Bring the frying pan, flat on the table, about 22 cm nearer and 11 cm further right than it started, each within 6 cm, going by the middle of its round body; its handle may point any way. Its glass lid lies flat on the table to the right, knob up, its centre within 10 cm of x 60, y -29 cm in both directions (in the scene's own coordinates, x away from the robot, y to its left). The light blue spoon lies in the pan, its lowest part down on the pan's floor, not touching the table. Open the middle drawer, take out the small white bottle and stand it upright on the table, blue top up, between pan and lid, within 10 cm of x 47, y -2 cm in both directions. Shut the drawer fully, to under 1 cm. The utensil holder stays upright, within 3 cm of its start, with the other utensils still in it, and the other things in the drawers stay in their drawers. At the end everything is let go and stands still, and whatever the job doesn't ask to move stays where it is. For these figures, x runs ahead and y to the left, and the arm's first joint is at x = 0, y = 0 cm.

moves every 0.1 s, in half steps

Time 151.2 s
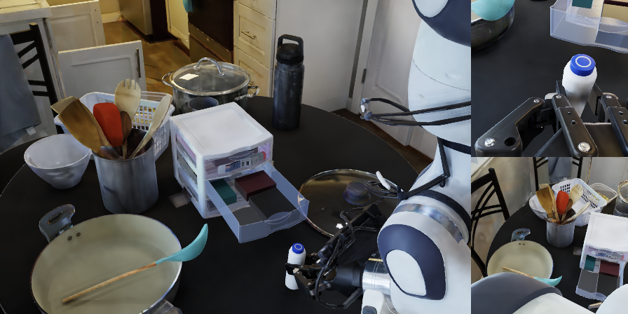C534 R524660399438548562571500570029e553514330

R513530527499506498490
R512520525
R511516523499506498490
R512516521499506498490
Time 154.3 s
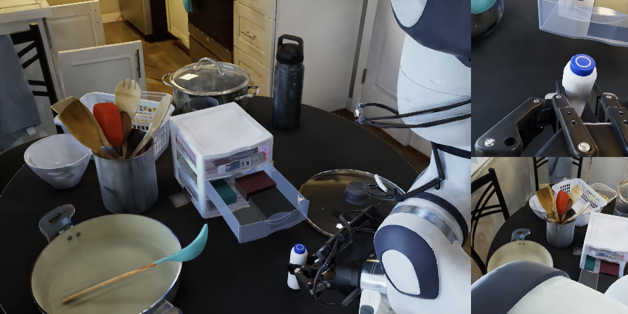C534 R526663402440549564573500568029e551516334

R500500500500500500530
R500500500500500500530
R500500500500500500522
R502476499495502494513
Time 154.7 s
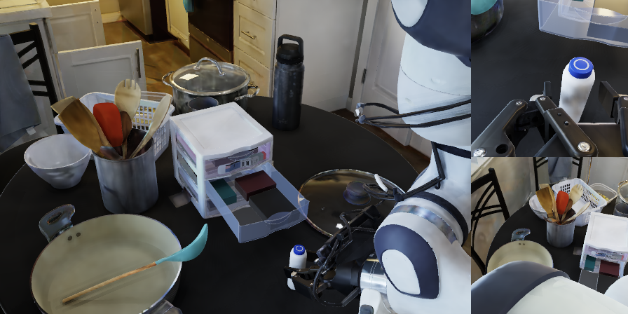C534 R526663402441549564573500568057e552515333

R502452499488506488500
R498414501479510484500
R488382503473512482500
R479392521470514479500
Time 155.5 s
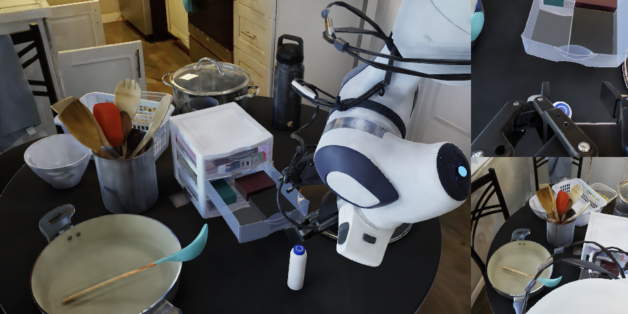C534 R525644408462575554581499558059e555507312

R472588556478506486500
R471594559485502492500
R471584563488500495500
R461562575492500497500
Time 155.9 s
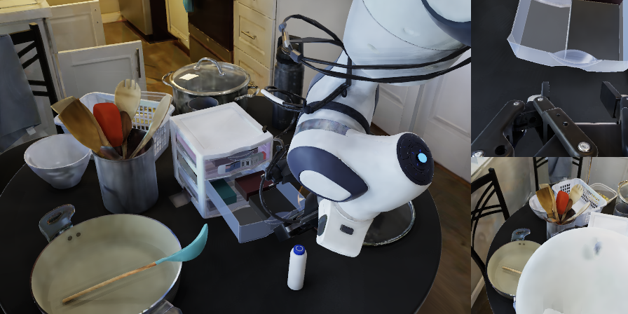C534 R523652414466580550582499557059e548511322

R453544581495500498500
R445534592
R442532600
R437532607
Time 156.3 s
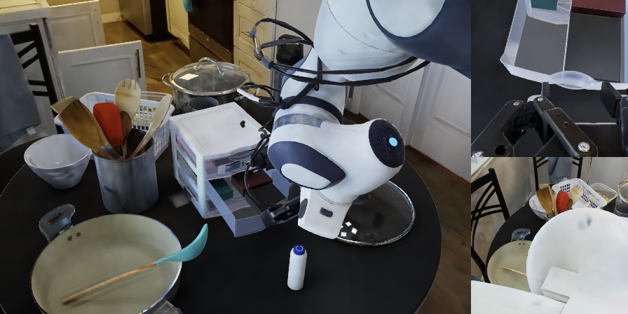C534 R517653425467580550582499557059e543515329

R435534612
R434538615
R436540614
R440542605
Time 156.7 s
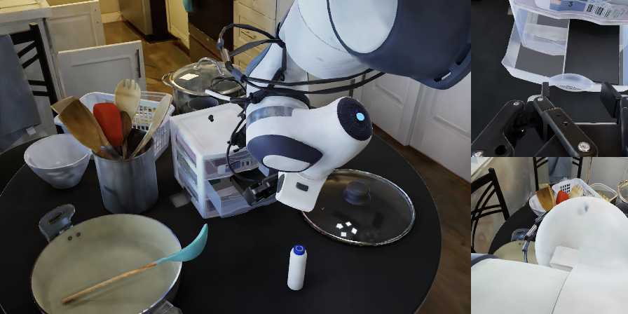C534 R510651440467580550582498557059e539520336

R446544593
R453548577
R459548562
R463548552494500501500
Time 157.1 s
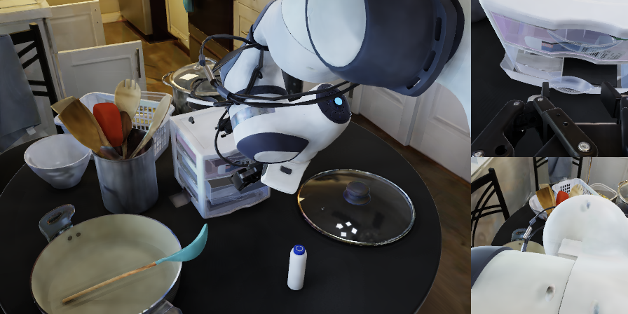C534 R505651451467580551582498557059e537525342

R466550548494498501500
R472550534494498501500
R477550522494498501500
R481550511493500499500
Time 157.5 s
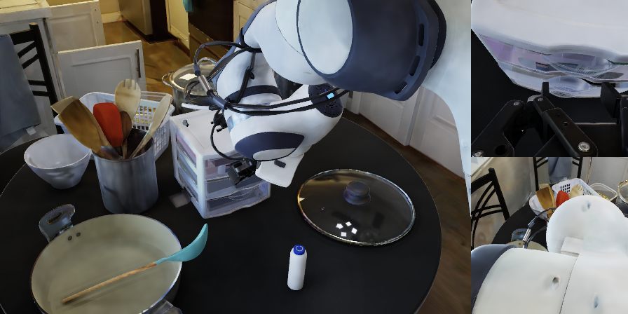C534 R503651455467580551582498557059e536527344

R480548505493498499500
R480548505494498501500
R479548503494498501500
R479546503494498501500
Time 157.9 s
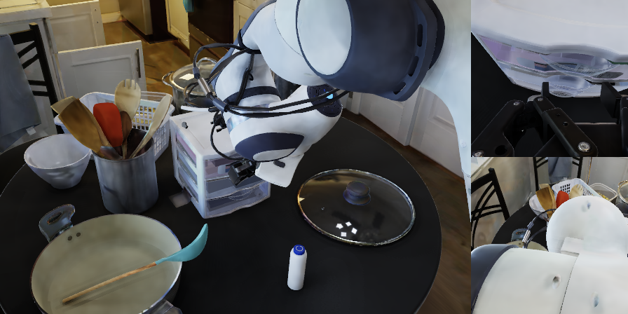C534 R503652455468580551583498556059e535527344

R480546505494498501500
R480542505494496501500
R480536505
R484530503
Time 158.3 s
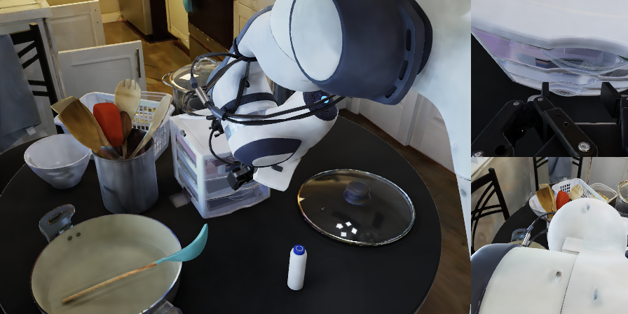C534 R503656455468581549583498556059e535529346

R484518503
R487504504
R487496506
R487492506
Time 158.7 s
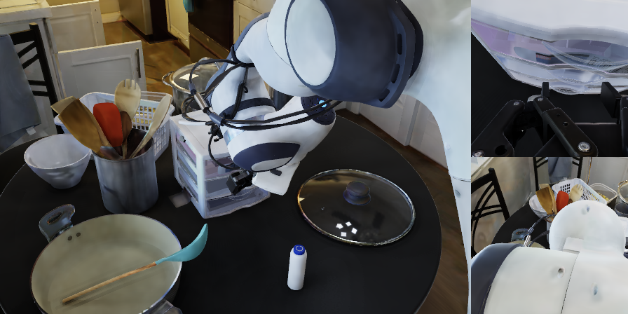C534 R502658455469582548583499556059e534530347

R495480489
R505468473
R516442450
R527418429
R533384417
R535360412
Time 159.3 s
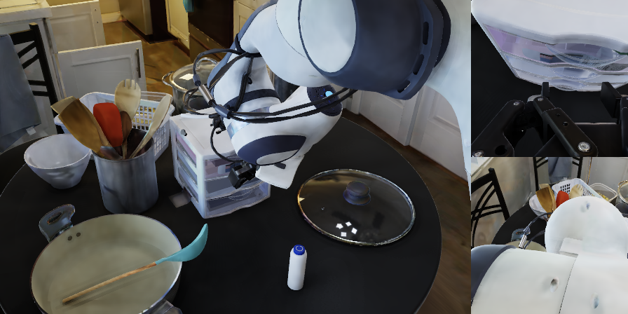C534 R504650452468581549582498557059e537525342

R534350414
R534354414
R530382416
R526410421495500504500
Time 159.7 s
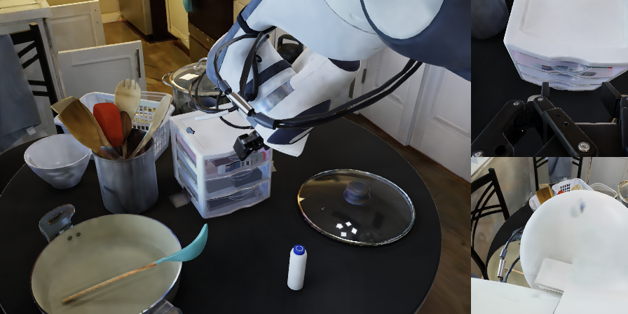C534 R506629448468580551582497557059e543514328

R521450430493500504500
R517478440493500504500
R514494451493500504500
R513500458495500503500
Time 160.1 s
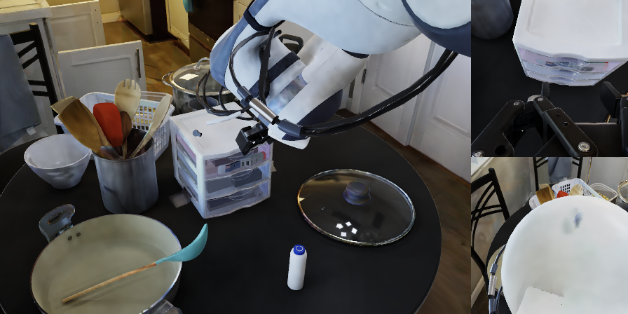C534 R507625445468580550582498557059e546511323

R511500463
R510496466
R509494469
R506492477
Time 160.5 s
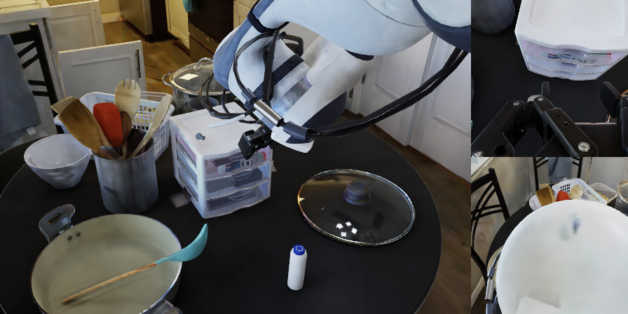C534 R509625442468581549582499557059e547511321

R504492485
R500496496
hold
R498504505
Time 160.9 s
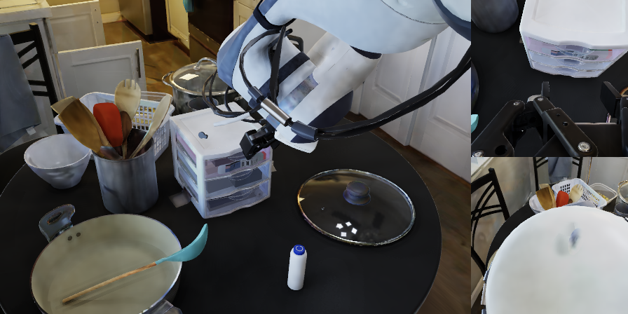C534 R509624440467581548582500557059e548510319

R499504507
R499504507
R499504507
R499504507
R499504507
R499504507
R499504507
R499504507
R499502507
R501500506
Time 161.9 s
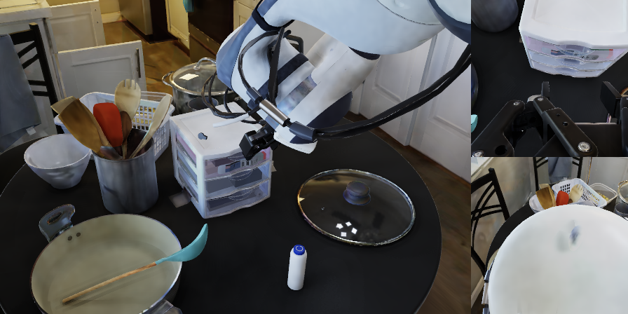C534 R509625440467581548582500557059e548510319

R500500504
hold
hold
hold
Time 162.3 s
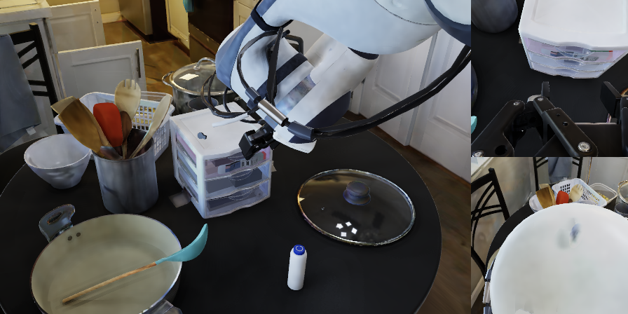C534 R508625440467581548582500557059e548510320

hold
hold
hold
hold
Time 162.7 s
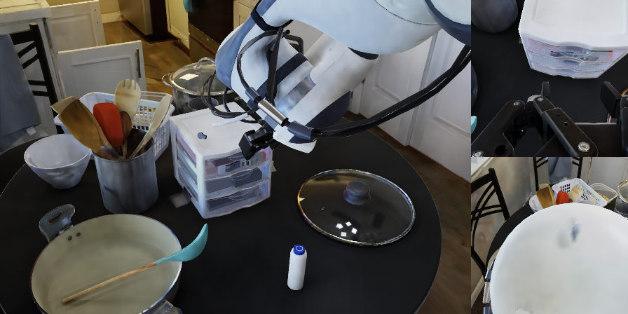C534 R508625440467581548582500557059e548510320

hold
hold
hold
hold
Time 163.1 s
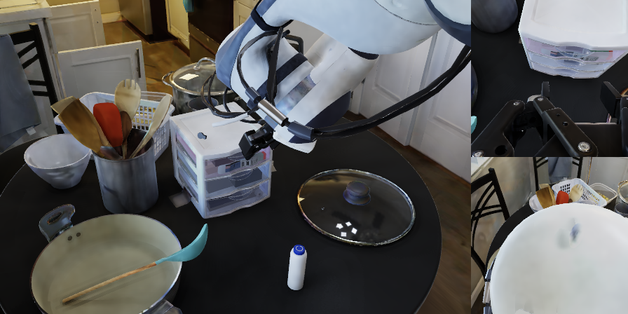C534 R508625440467581548582500557059e548510320

hold
hold
hold
hold
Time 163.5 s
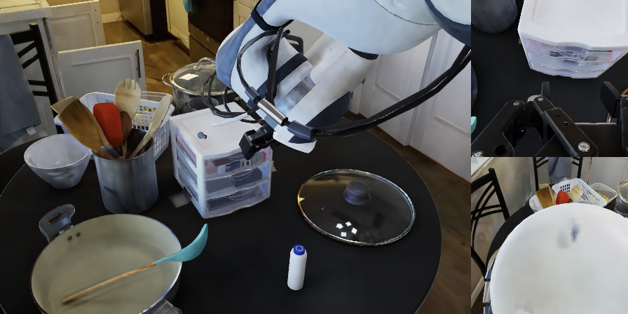C534 R509625440467581549582500557059e548510320

done
